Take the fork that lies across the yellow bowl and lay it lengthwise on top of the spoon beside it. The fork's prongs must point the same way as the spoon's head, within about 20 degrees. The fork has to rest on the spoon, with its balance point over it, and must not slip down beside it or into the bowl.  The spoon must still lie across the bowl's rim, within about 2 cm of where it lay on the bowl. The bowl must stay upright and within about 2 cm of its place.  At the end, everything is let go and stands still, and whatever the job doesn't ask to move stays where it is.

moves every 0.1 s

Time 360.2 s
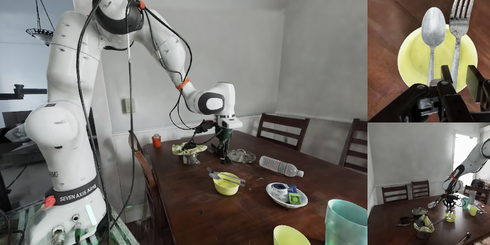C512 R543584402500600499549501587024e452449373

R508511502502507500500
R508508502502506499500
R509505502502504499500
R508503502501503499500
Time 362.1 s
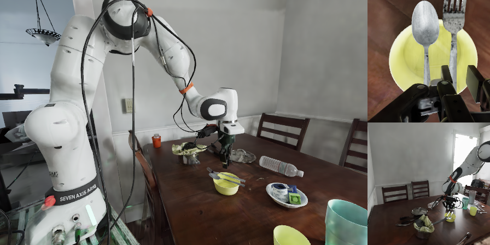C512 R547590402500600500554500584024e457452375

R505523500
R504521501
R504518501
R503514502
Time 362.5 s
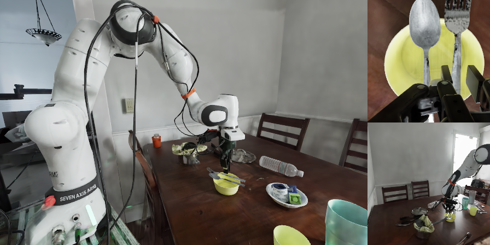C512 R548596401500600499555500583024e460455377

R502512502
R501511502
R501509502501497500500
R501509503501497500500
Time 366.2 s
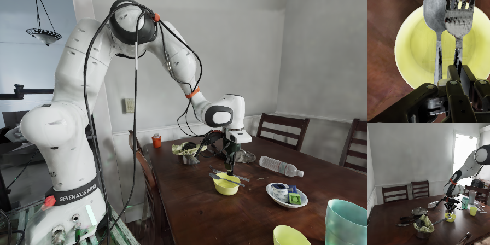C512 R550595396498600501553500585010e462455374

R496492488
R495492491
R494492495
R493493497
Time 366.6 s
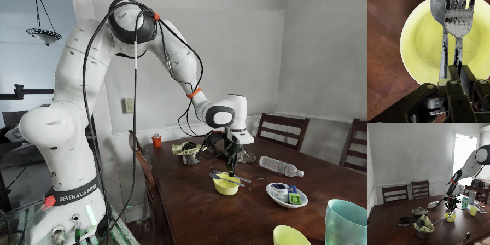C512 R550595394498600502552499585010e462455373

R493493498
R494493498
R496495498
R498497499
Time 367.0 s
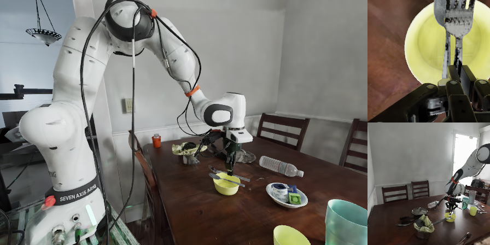C512 R549593393498600502552499585010e460454373

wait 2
R501502500
R502502500
R502502500
R502502500
R502502500
R502502501
R502502501
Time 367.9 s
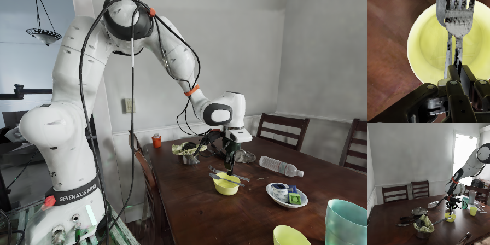C512 R548593393498600502552499585010e460453372

R502502501
R502502500
R502502500
R502501500
R502500501
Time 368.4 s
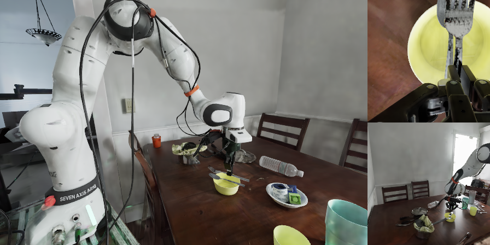C512 R548593393498600502552499585010e460453373

R503500501
R502500501
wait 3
R498504498
R497508497
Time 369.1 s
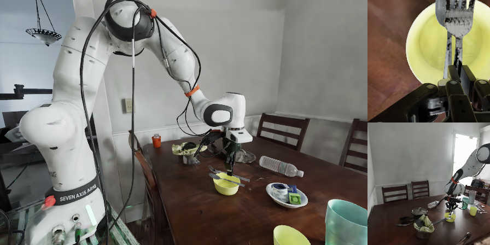C512 R548594393498600502552499585010e460454373

R496510496
R497512496
R498512497
R499510498
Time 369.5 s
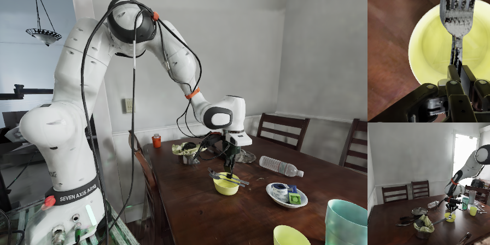C512 R548597392497600501552500585010e461455373

R499508498
R499507499
R500506499
R500505500
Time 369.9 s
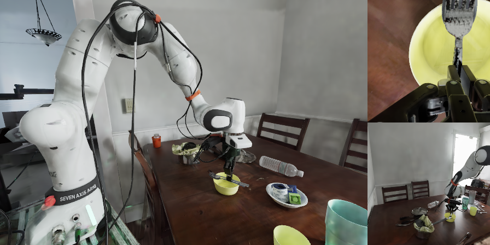C512 R548599392497600501552501585010e462456374

R500503500
hold
hold
hold
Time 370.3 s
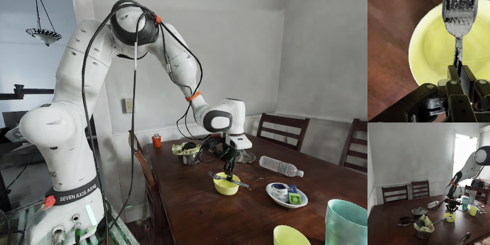C512 R548599392497600501552500585010e463456374

hold
R498501500
R497501500
R497501500
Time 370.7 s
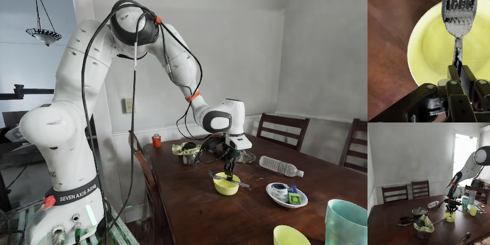C512 R548600392498600502552499585010e463456374

R498500500
hold
R498499499
R498499499
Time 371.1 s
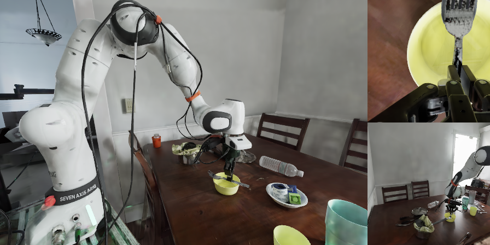C512 R548600392498600502552499585010e463456374

R498499499
R498499499
R498499500500500501519
R498499500500500501519
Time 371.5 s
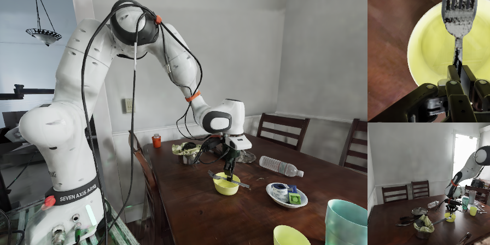C512 R548600392498600502552499585015e463456374

R498499500500500501519
R500497500500500501509
R501492500
R501488500
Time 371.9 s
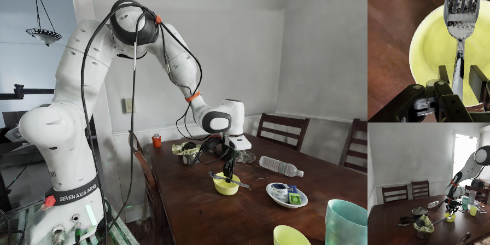C512 R547600392498600502552499585029e462456373

R501480500500500501511
R500473500500500501511
R498459502499500501540
R496447504499500501540
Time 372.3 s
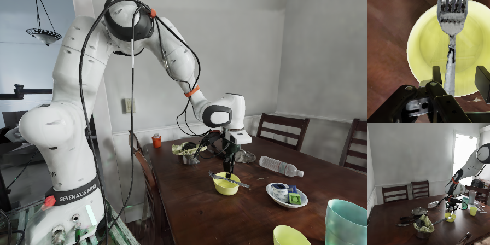C512 R548592393498600504552498585046e459453372

R492440508498500501540
R489437512498500501538
R485439517497500500528
R482442520496501500519
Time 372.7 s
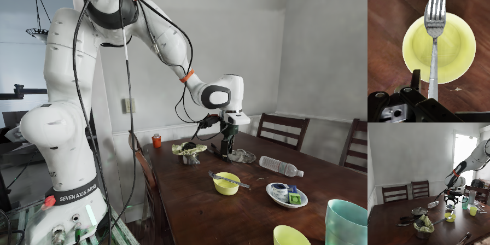C512 R546574399498600506550496586083e450446369

R485461513496502500510
R490478505496502500500
R494493497496503501500
R498501493495503501500
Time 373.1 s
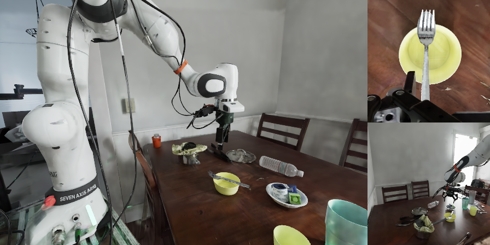C512 R543566403498600506550496586088e444443368

R499503493495503501500
R501502493495502500500
R501502496496502500500
R502501499
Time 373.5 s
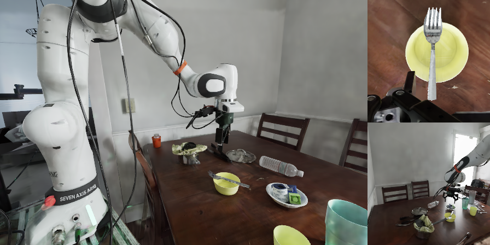C512 R542566401498600503552499586088e444443368

hold
R502501501
R503501500
R503501500
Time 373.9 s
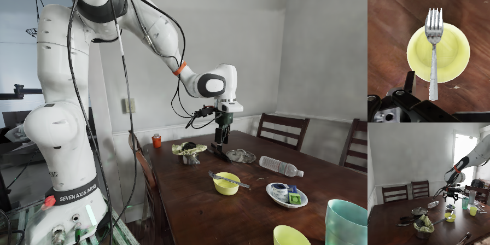C512 R542567401498600502552500585088e444443368

R503500500
R503500501
R502500501
hold
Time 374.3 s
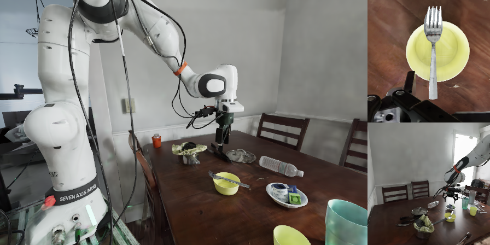C512 R543567401498600501552500585088e444443368

hold
hold
hold
hold
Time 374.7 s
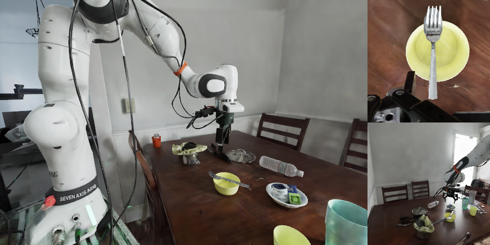C512 R543567401498600501552500585088e444443369

hold
hold
hold
hold
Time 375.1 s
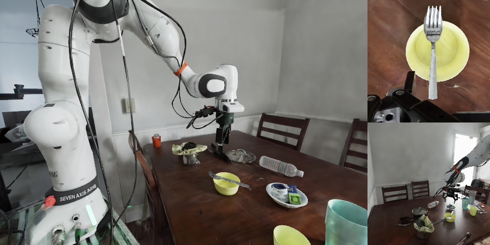C512 R543567401498600501552500585088e444443369

hold
hold
hold
hold
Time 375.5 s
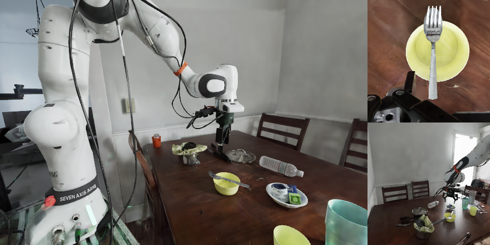C512 R543567401498600501552500585088e444443369

done
